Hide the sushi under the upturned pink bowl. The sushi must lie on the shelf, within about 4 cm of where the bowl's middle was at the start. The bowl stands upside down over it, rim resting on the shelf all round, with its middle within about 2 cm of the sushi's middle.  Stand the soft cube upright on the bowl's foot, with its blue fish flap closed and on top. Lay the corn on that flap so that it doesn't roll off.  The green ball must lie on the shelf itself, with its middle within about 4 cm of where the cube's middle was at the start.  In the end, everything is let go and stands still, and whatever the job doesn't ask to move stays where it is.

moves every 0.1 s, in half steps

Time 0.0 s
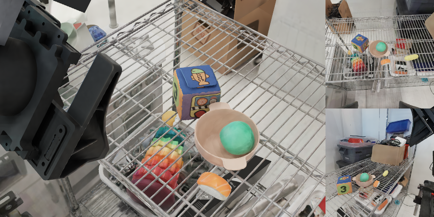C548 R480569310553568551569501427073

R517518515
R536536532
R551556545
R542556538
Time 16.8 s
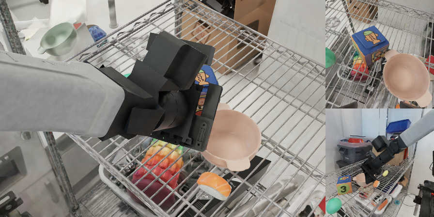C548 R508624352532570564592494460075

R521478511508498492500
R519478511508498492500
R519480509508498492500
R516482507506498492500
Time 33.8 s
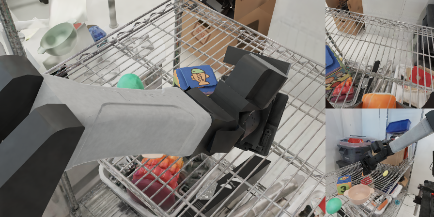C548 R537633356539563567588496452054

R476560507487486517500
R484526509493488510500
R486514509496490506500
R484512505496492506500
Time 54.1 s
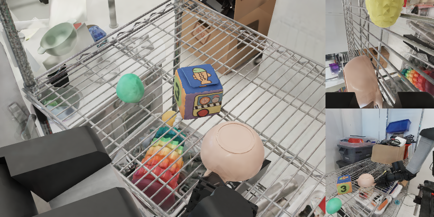C548 R522645341546547575475588461016

R480454461502500494500
R486422461504500492500
R490404470502498492500
R497388484503498490500
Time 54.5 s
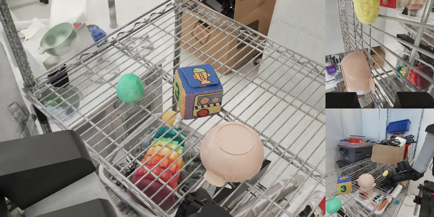C548 R516643333545552573470586457015

R504386508499496482540
R507392522493498476540
R510408540482500467540
R505422552474500461524
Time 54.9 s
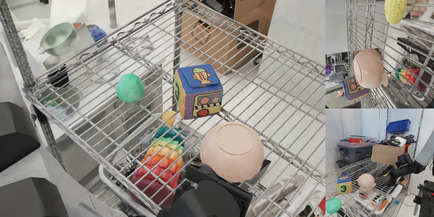C548 R515634334548554569477584450067

R505430562468500458512
R515428561465504454500
R531420558465506452500
R539408560467508448500
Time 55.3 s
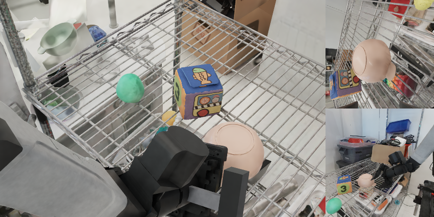C548 R511635343554562557490572432073

R541402560469508448500
R537402560469508448500
R531404560469506448500
R529404560469508450500
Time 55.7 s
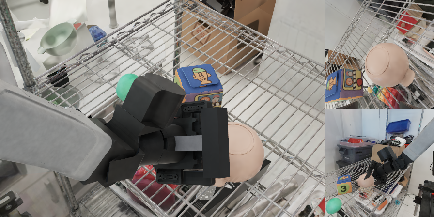C548 R512630352566560545504557418073

R529408560467508450500
R527416559467508452500
R523432555465508454500
R517450549462508458500
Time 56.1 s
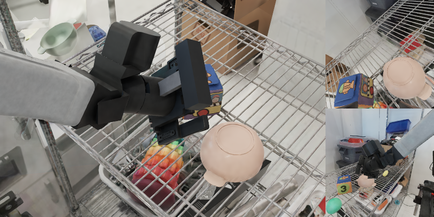C548 R513622362578551535515538409073

R514456545460510460500
R513450547462508460500
R513442549464508458500
R513436553464508458500
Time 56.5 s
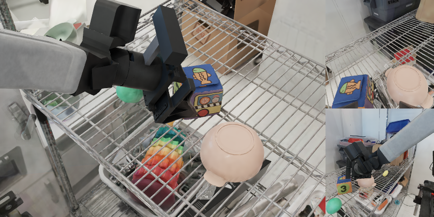C548 R513621370587544523519513403073

R515442555466508460500
R513452553470506462500
R512460533480506471500
R513472525489506481500
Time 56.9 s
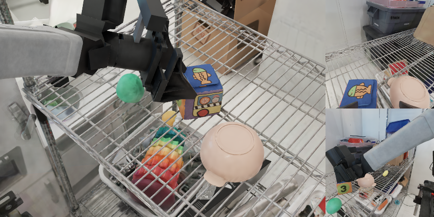C548 R513620377593534515520491402073

R517474525499504486500
R518472533505502488500
R516472531509502489500
R514472531509502489500
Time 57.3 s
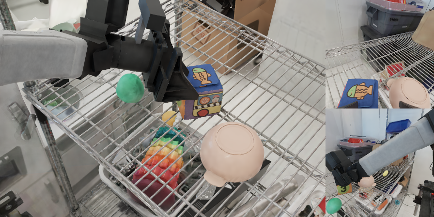C548 R514623379594531513518485403073

R512472529511500489500
R512470529512500491500
R510470534514500491500
R510470536514500491500
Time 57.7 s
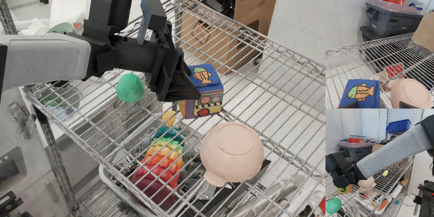C548 R515624380595530512517484403073

R506470528512500493500
R503472524512498495500
R501472522512498495500
R501472522512498495500
R501470522512498495500
